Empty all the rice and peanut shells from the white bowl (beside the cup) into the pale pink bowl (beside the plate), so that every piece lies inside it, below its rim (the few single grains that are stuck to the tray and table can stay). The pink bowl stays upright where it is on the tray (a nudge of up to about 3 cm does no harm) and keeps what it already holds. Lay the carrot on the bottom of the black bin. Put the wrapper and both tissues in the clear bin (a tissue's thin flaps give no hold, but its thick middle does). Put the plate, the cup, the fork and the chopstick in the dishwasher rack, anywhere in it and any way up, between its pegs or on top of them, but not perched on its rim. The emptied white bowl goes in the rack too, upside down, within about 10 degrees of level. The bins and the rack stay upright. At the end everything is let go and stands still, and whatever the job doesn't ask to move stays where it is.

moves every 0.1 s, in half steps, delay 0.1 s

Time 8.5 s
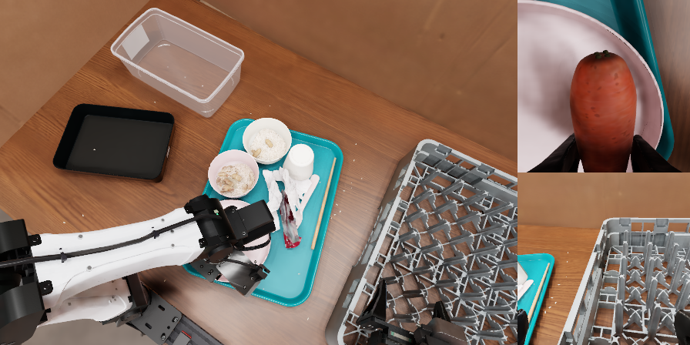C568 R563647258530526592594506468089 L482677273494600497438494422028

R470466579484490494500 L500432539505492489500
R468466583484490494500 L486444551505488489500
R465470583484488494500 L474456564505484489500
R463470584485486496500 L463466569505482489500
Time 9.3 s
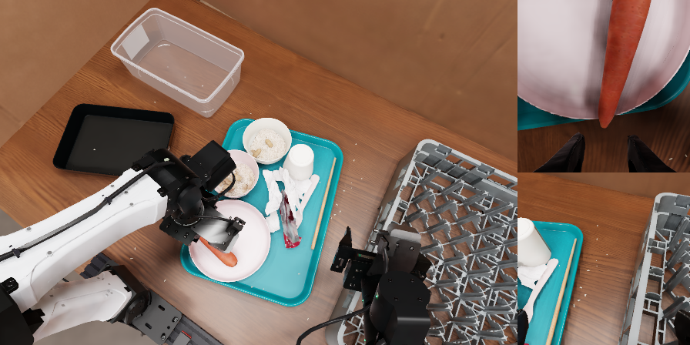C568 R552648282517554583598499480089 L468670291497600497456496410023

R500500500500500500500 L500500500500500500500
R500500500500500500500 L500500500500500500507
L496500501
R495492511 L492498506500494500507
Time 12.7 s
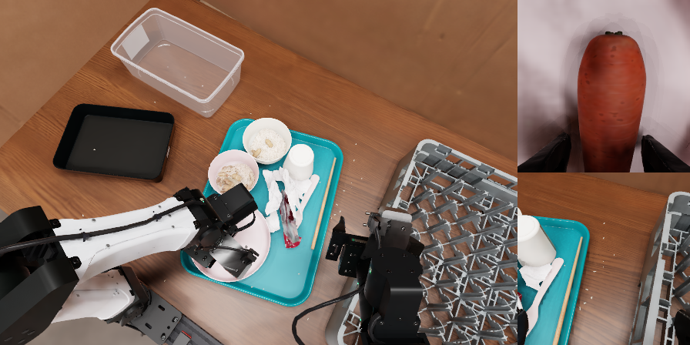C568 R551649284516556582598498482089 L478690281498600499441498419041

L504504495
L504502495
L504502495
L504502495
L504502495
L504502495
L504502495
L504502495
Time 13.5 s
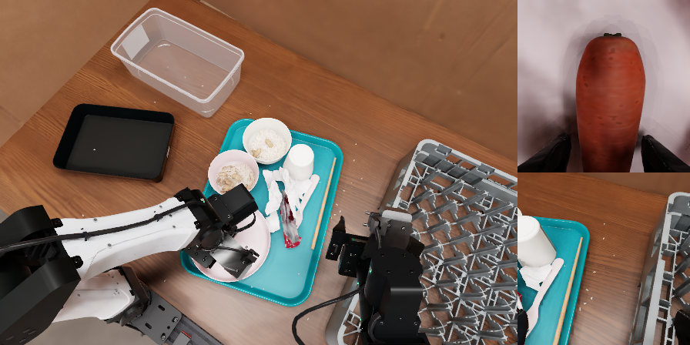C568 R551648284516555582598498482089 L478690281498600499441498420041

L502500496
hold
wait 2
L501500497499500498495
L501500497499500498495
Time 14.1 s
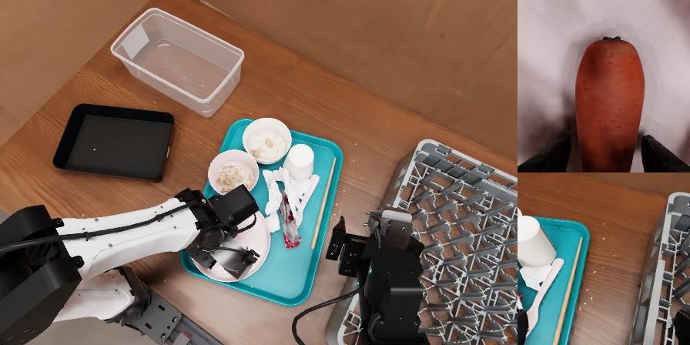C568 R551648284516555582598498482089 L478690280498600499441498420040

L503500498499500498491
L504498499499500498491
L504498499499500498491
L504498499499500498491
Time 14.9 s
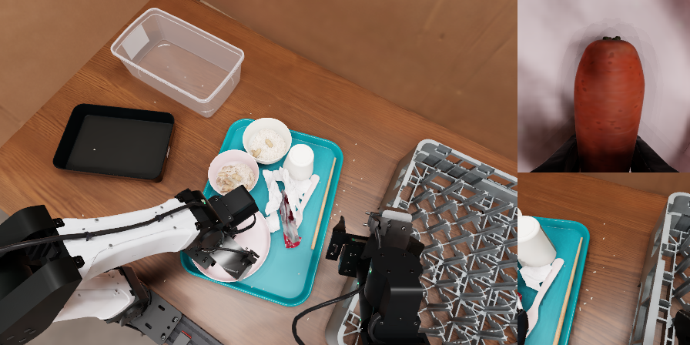C568 R551648284516555582598498482089 L478691280498600498441497420026

R472498554484488501500 L516468509499500498506
R459498570480484502500 L526454516
R462500551485484503500 L532458522505500494500
R459500550485482503500 L528446519507500493500
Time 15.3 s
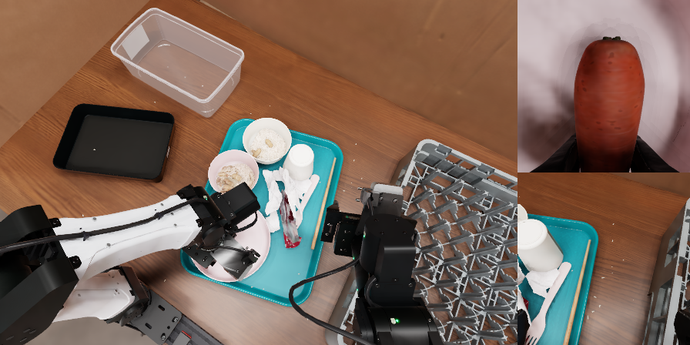C568 R547648294512563577599498487089 L479687280497600497441495420026

R457502554481482501500 L518434512504500495500
R449502570480478502500 L519418516507500493500
R458504548484482501500 L524432520509500489500
R459504550484482501500 L515440526509498489500
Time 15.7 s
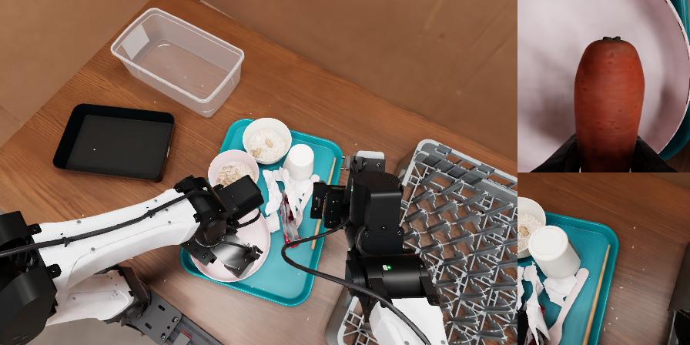C568 R542647304505570571600499494089 L479679281496600496441494420027

R457506554480480502500 L502442528507498493500
R449506570480476502500 L498436533506498491500
R459510546485482503500 L503448532508498490500
R459524543487484502500 L487458545508494490500
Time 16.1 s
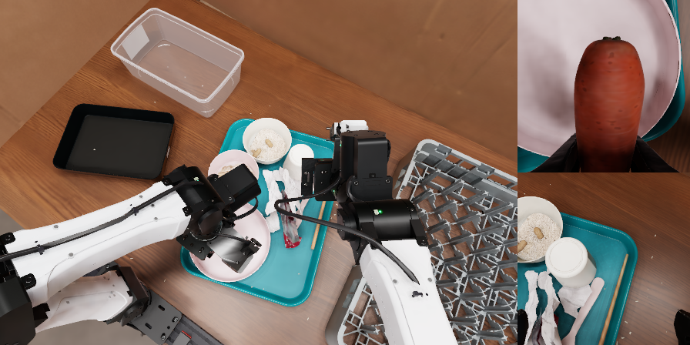C568 R536648315499577563600500502089 L478672283496600496443494418027

R459538543487484502500 L468466559507486493500
R460546547487484502500 L462466565507486493500
R465568534488488501500 L459470567508488494500
R469578526493492500500 L456474570508488494500
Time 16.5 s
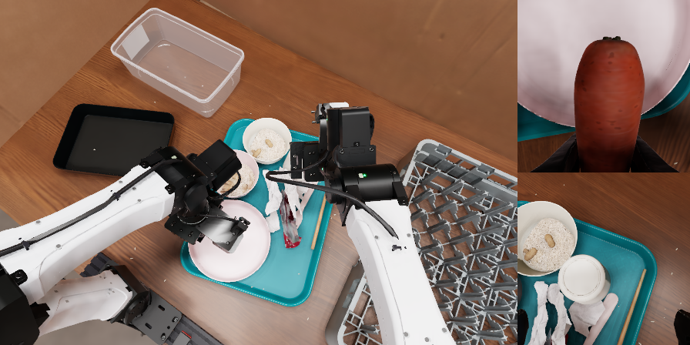C568 R532653323495581559600501508089 L471671290497600495453495412027

R471584525494494499500 L449478574507488495500
R478566510494496499500 L465480556506496498500
R487544499493496500500 L465484556506496498500
R493520493 L456484562506492498500
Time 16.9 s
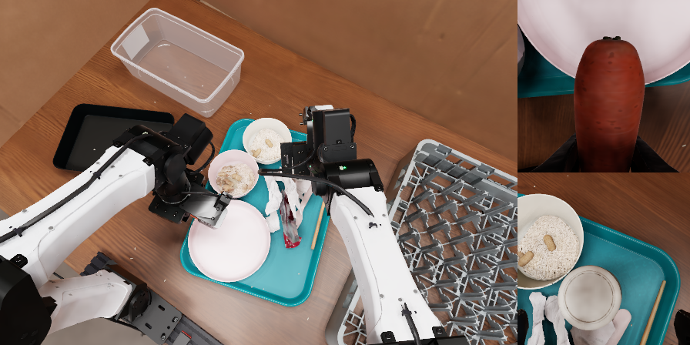C568 R529662327494581558600501509089 L464670298499600496461496408027

R494516492 L443484576506486498500
R494516492 L462486558506494498500
R494516492 L462486558506494498500
R494516492 L455486565506492498500
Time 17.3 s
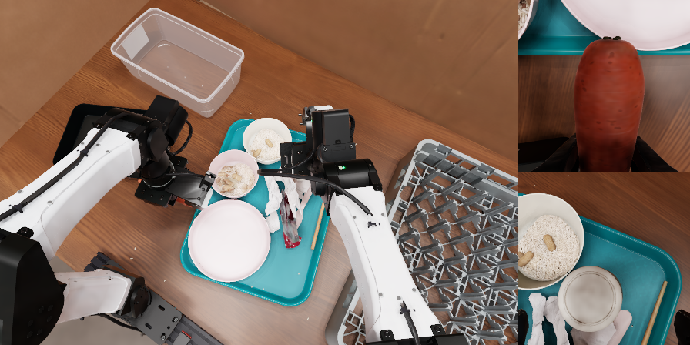C568 R529662327493581558600501509089 L456670305499600494470494405027

R494516492 L443484579507486500500
R495516493 L461484559507492500500
R497514492 L459486560507492500500
R497514492 L452486567507490500500
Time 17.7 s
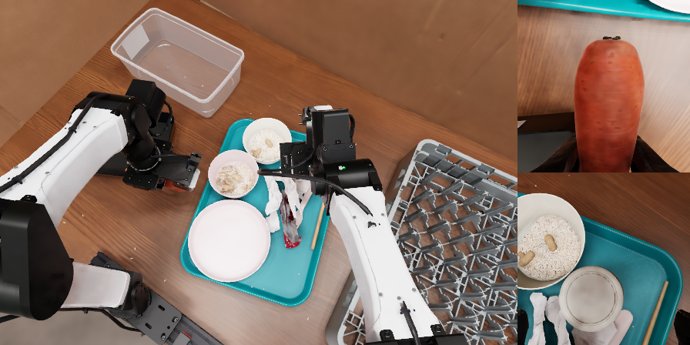C568 R529662327493581558600502510089 L449670313500600494479494402027

R497514492 L438486579507484500500
R497514492 L455486558507490500500
R497514492 L455486558507490500500
R497514492 L448486565506488501500
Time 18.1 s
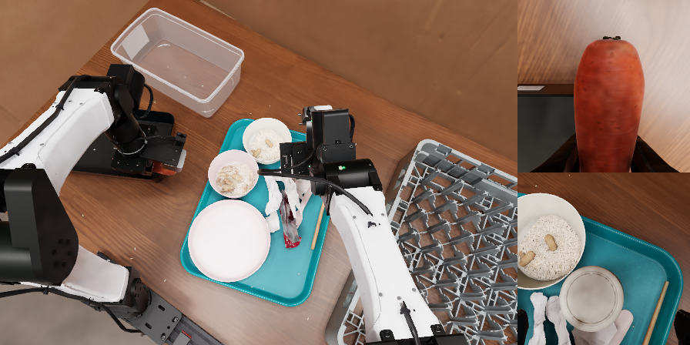C568 R529662327493581558600502510089 L441670322501600495488495401027

R497514492 L436486576506484501500
R498514494 L451488556506490501500
R499510496 L452488550506490501500
R502506499 L445488558504486502500
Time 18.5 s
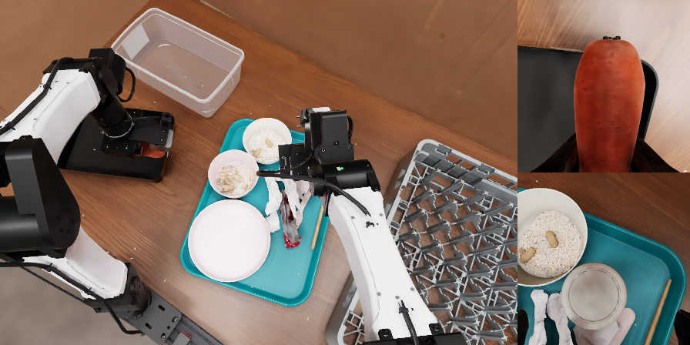C568 R528664326493582557599502510089 L434670331501600496497496400027

R502504499 L436490569504482502500
R502504499 L438510565504482502500
L441526558504482502500
L457550540504488502500
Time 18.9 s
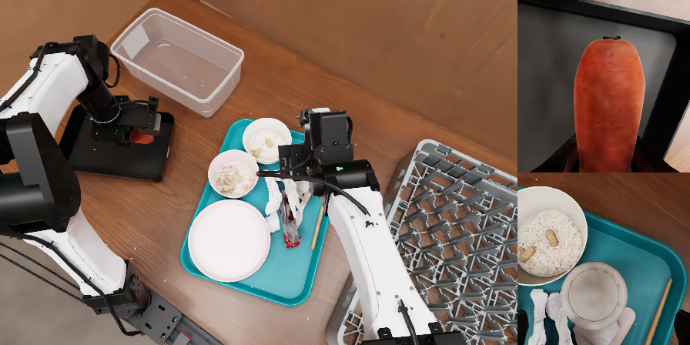C568 R528664326493582557599502511089 L425673340501600495506495400027

L469556529504492502500
L482552513
L488554496
L487550492
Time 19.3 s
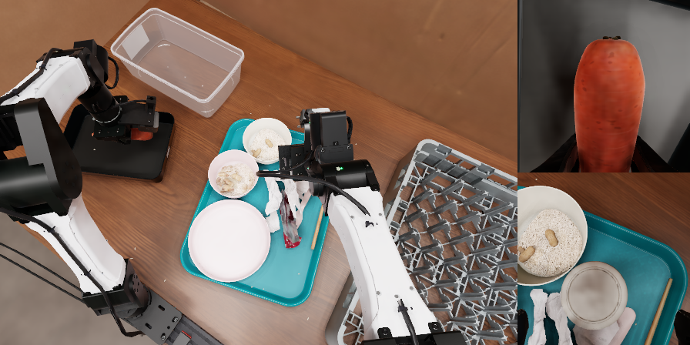C568 R528664326493582557599502511089 L423681345501600499509499400027

L489542491
L487532492
L487528492
L487526492
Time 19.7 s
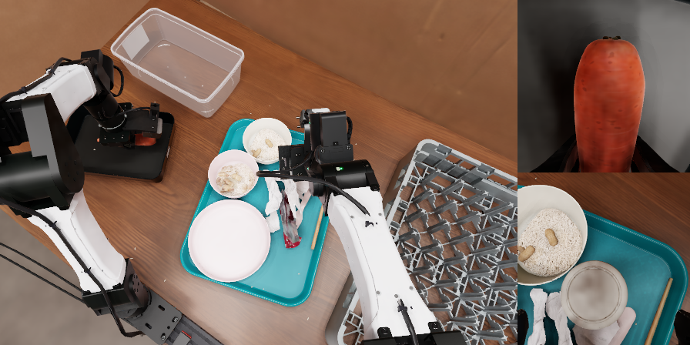C568 R528664326493582557599502511089 L423687345501600498509498400027

L487524492
L487524492
L487524492
L487520492
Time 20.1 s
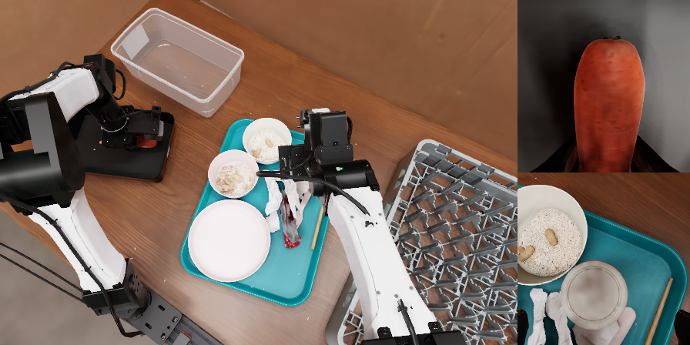C568 R528664326493582557599502511089 L423689345501600498509498400027

L487514492
L487508495
L487506495
L487508495
L487506495
L487508495
L487506495
L487506495
L487506495
L487506495
L487506495
L489506495
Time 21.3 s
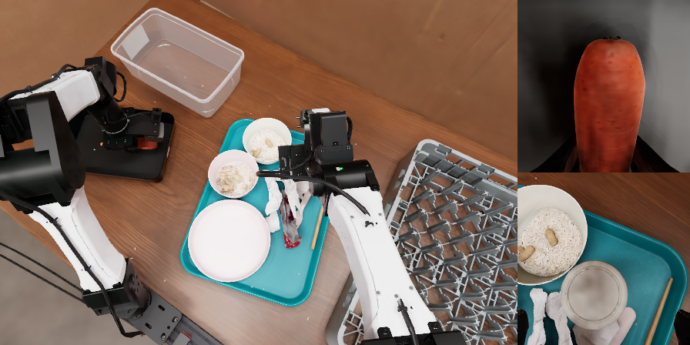C568 R528664326493582557599502511089 L422691344501600498510498400027

L492504496
L496504498
L496502498
L496502498
L496502498
L496502498
L496502498
L496502498
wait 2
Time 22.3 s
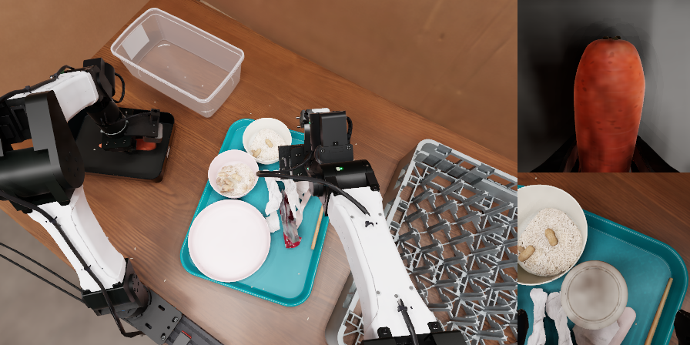C568 R528664326493582557599502511089 L422691344501600497510497401027

hold
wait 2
R496516505
R492532510
R487548514
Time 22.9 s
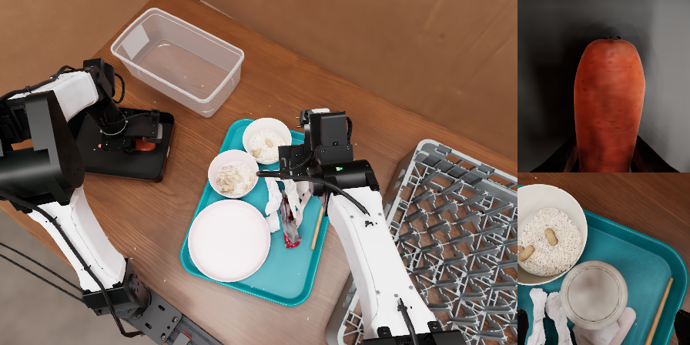C568 R528666326493582557599502511089 L421691344501600497510497401027

R485556513499498498500
R485550513
R486542515
R489530512
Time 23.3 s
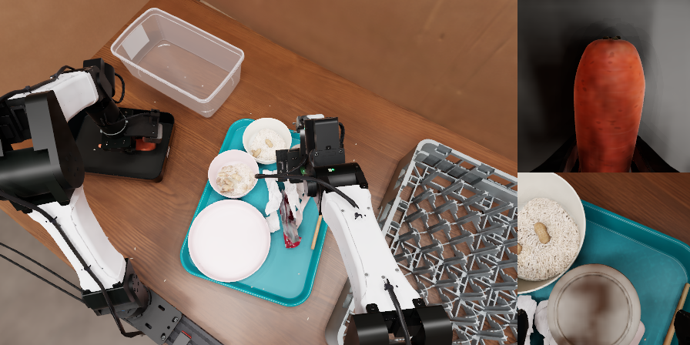C568 R527675328492583556599502511089 L421691344501600497510497401027

R491522511
R493510507503500501495 L500500500500500500515
R492502506504500499495 L500500500500500500515
R492498506504500499492 L500500500500500500509
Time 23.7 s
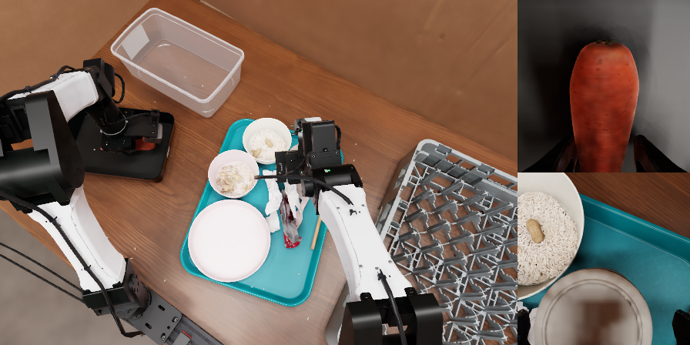C568 R527678329492583556599502511084 L421691344501600497510497401040

R492498503502500499492
R492494506502500499492
R492494506502500499492
R492494506503500498492
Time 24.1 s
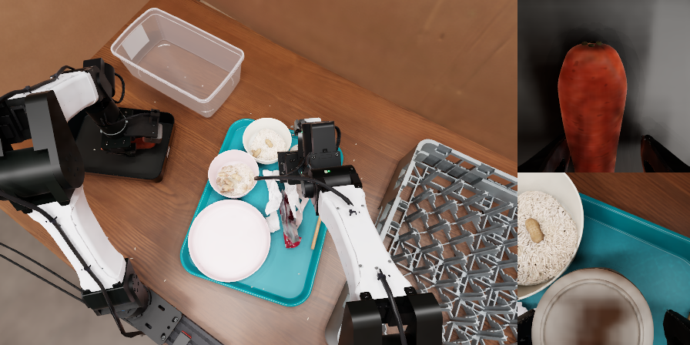C568 R527679329492583555599502511072 L421691344501600497510497401041

R493492507504500499492
R493492507504500499492
R493492507504500499492
R493492507504500499492
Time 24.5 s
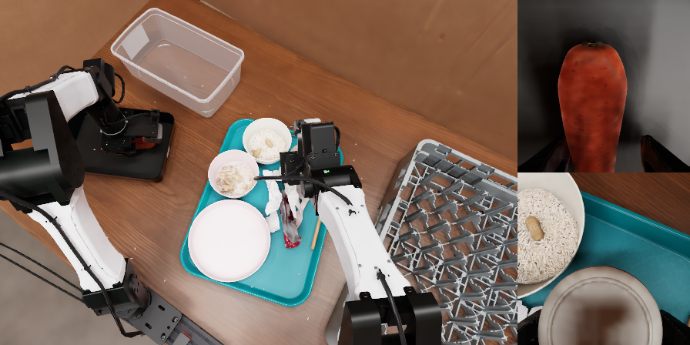C568 R527679329492583555599502511064 L421691344501600497510497401041

R493492507504500499495
R493492505503500501495
R497470514503500501506 L500476507
R504446524 L497452514
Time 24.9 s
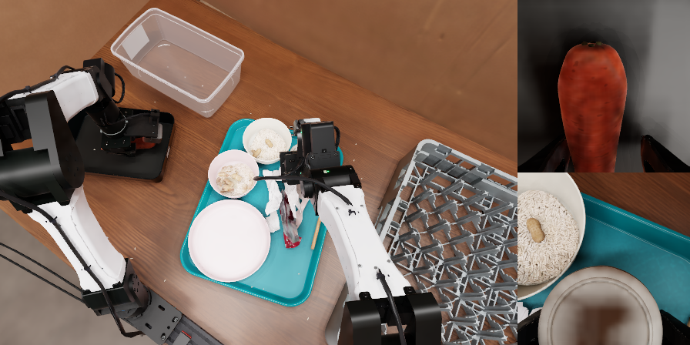C568 R527679329492583555599502511064 L421691344501600497510497401041

R505394528509500499500 L496404519
R507352534517500500500 L496366529508500502500
R508322533523500501500 L503354529514498503500
R509350530524500503500 L503384532521496502500
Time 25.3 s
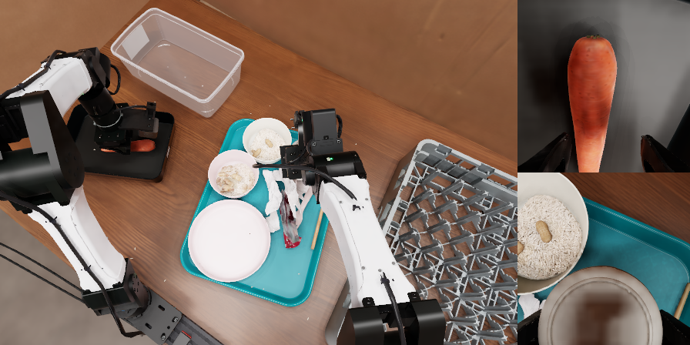C568 R527668329493586551599501512064 L422679342502599489510489401041

R509338528526500502500 L511388526521494502500
R526346506523504501500 L536414509516482501495
R541338503527506503500 L555428506517468500495
R544362496524508503500 L555440506517468500492
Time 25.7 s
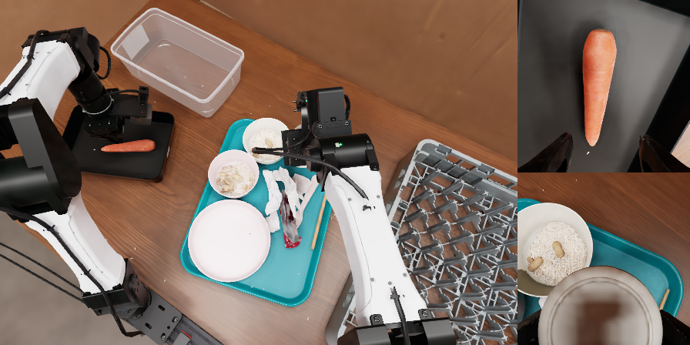C568 R528656330493584554599501511064 L423669343501600494517494402036

R559376483523514501500 L559456493513466498492
R566388472523518501500 L560470485509464496494
R577404456518522502500 L567474481509462496500
R585422451514526503500 L569470487512462496500
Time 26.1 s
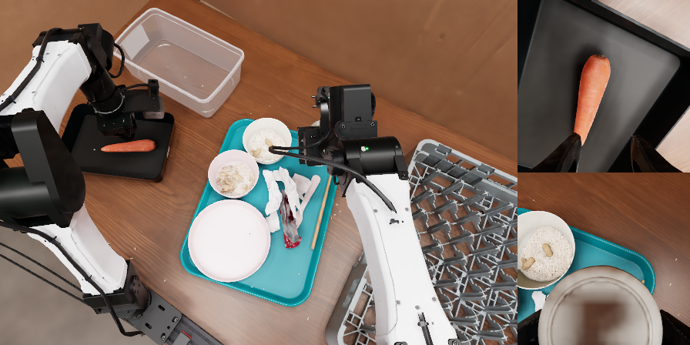C568 R536648325496582557600501506064 L431667341500600496533496406028

R588438449511528502500 L567468488512460496500
R586444448511528502500 L564468487511460495500
R566444462512522499500 L549472490511468495500
R568440461513522498500 L549472490511468495500
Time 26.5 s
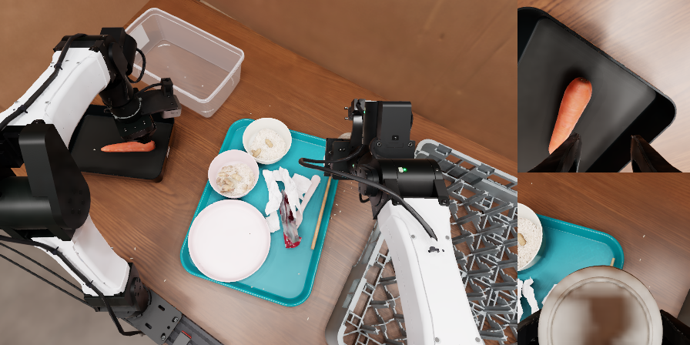C568 R548647317501583556600502495064 L440666338500600498548498412028

R572442457513524498500 L555472488511468495500
R584444446513528498500 L563472486511466495500
R572442460513524498500 L551472489511472495500
R571444458513524498500 L548472489511470495500
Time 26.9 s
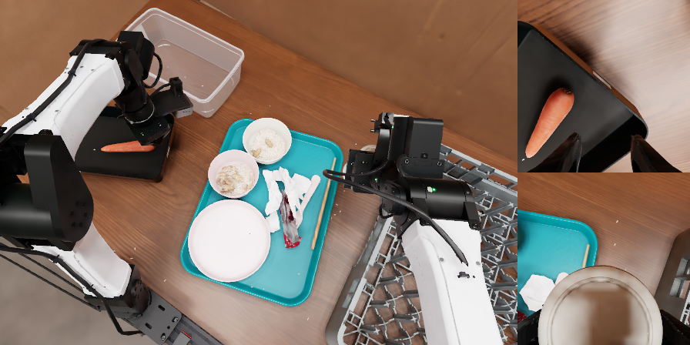C568 R558646310506583556599502486064 L447665336500600500560500420028

R573448454512524496500 L552472488511468495500
R583452445510528498500 L560472485511464495500
R569448459512524496500 L548474489509470496500
R569448459512524496500 L545474488509468496500
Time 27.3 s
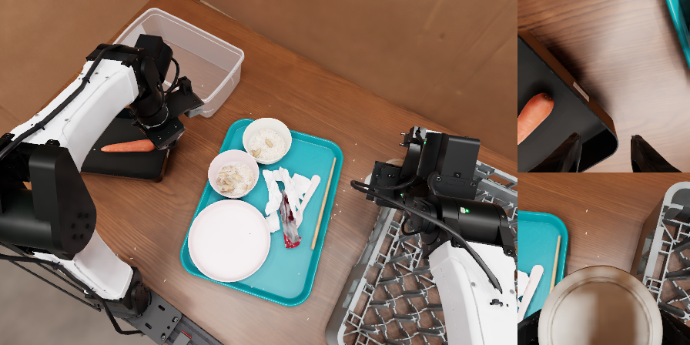C568 R568646303511583554597502476064 L454664334501600502571501429028

R570450454512524496500 L549474486510468498500
R582454446512526496500 L557474485512466496500
R568452458512522496500 L545472488512470496500
R565452457511522495500 L541474489510468498500
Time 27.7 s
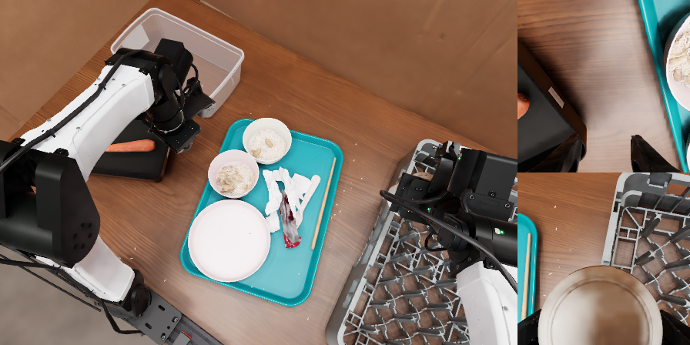C568 R578645296517583553594502467064 L462664332501600503580501440028

R567454453511522495500 L544474486510466498500
R578456444509526496500 L552474484510464498500
R566454454511522495500 L541474489510470498500
R563456454509520496500 L539472490510470498500
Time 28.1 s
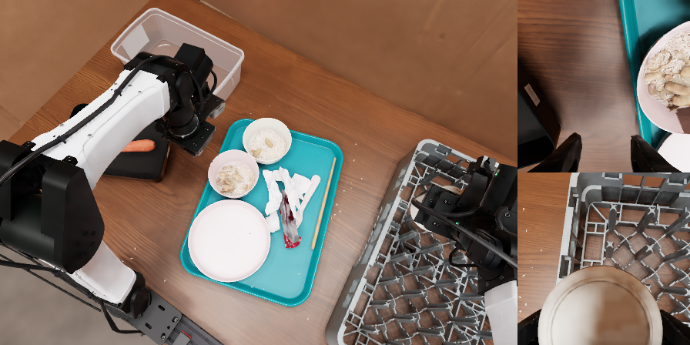C568 R588645289522583551590502457064 L469664329500600504588501452028

R564458448508520494500 L544472489513468498500
R576460440508524494500 L553470485513464498500
R558460450508518494500 L542470490512470496500
R556460451507518495500 L541470493512468496500
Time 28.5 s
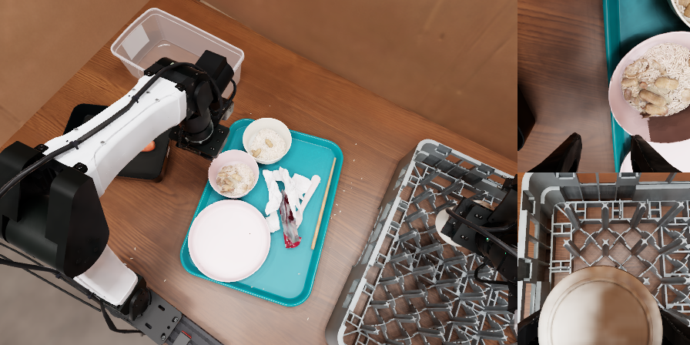C568 R599644282527583548585502448064 L475664326499600505593503464028

R560460449507518495500 L544468494514466495500
R571460441507520495500 L553468492515464497500
R557458453507516493500 L545468498514470495500
R556458454507514493500 L547466501514470495500
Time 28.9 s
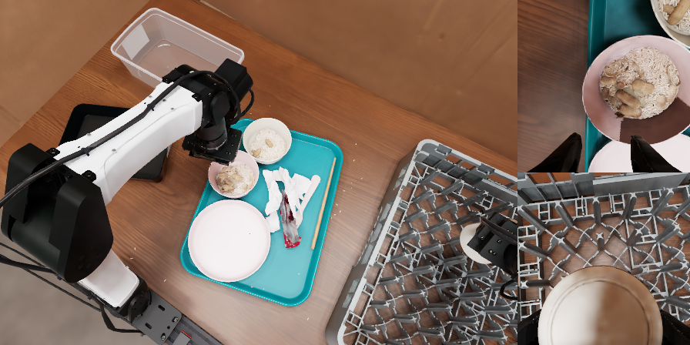C568 R609645274532584544579502439064 L482664323498600507597504478028

R557456453507516493500 L549466500512468496500
R571456444507520493500 L559468498512464496500
R557456456507516493500 L548476499510470498500
R558462460509516492500 L550478495510466498500
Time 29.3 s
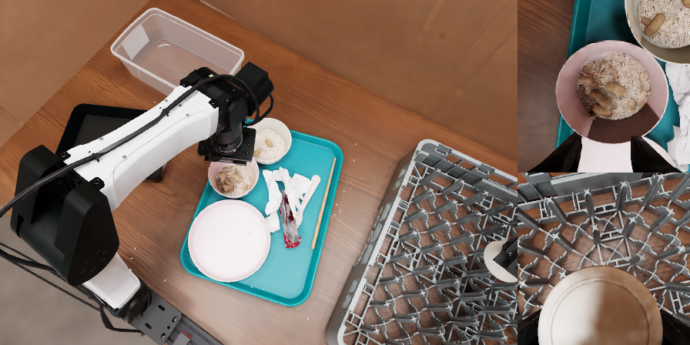C568 R618645266536585539573501431064 L489662322498600510600503492028

R563468461509516492500 L556476493510462498500
R565472460507518493500 L559476493510462498500
R550502470507512493500 L565476492512458496500
R534532486505504494500 L568476489512454496500
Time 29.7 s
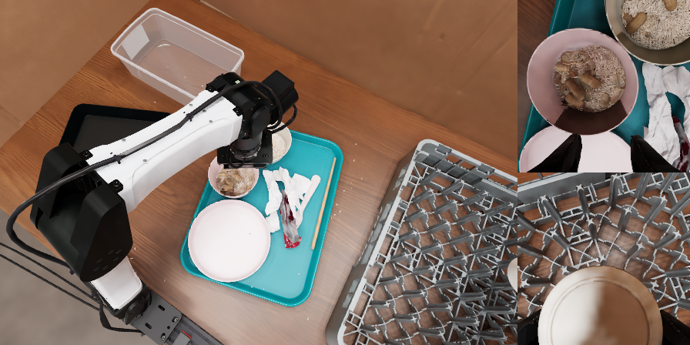C568 R627645261541583538567501425064 L497661320496599511600503508028

R518544490 L560476492512460496500
R506532488 L566478491512454496500
R505506494 L571480487512448496500
R508490497 L579500487512452496500
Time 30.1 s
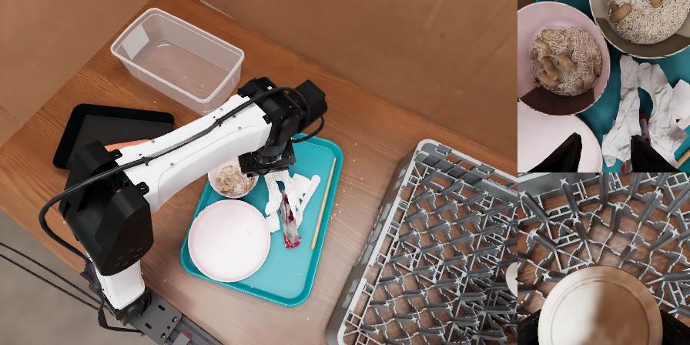C568 R628652260541583537567501426064 L507661317493599512596503528028

R509488496 L573518486511458495500
R509488496 L550516492509468496500
R509488496 L537518497509480496500
R509488496 L534514503511488495500
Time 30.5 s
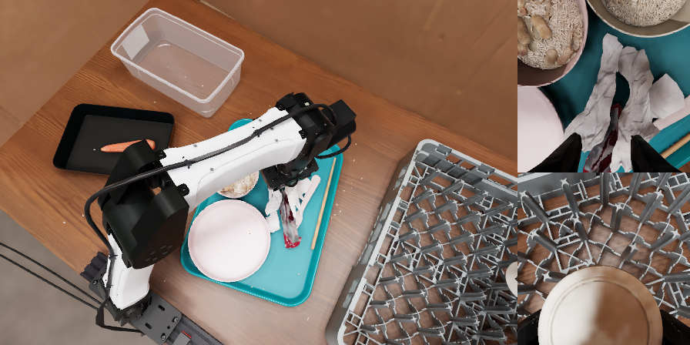C568 R628652260541583538567501426064 L514667313490599511590504544028

R508488497 L528516502509494496500
R507488495 L521520495506498501500
R507488495 L514520493
R506488498 L510520493
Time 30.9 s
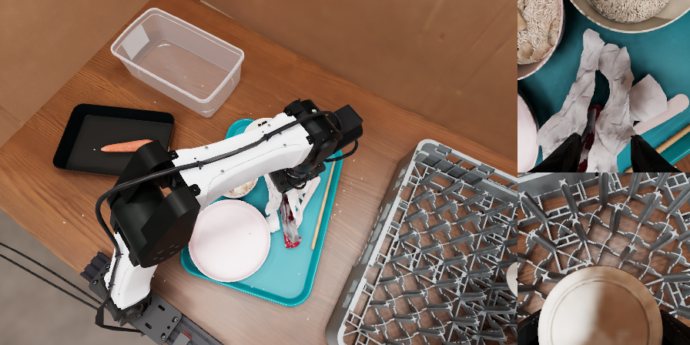C568 R628652260541583538567501426064 L518670314493599513589500546028

R506488498 L508518494
R506488498 L507516493
R506488498 L509516492
R506488498 L509516492
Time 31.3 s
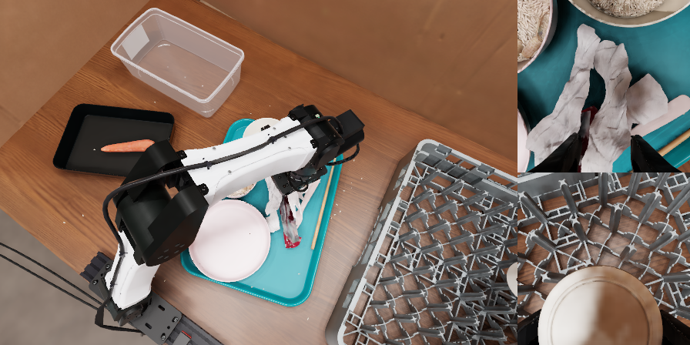C568 R628652259541583538567501426064 L519672314493599513589500546028

R504488499 L505512494
R503488501 L503508493
R503490501 L502502496
R503490501 L502502496
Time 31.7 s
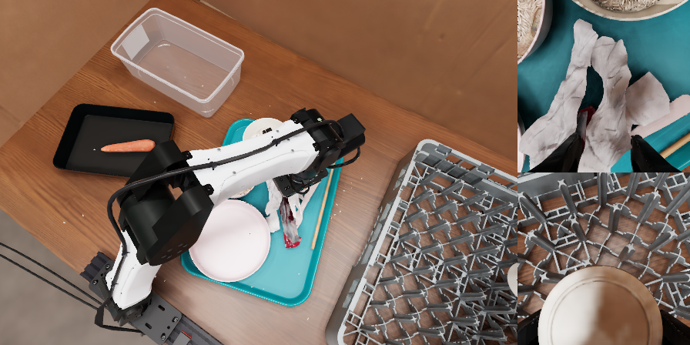C568 R628652259541583538567501425064 L520674313492599513589501546028

R502490499 L504500495
R502490499 L504500495
R502490499 L504500495
R502490499 L502500496
R502490499 L502500496
R502490499 L502500496
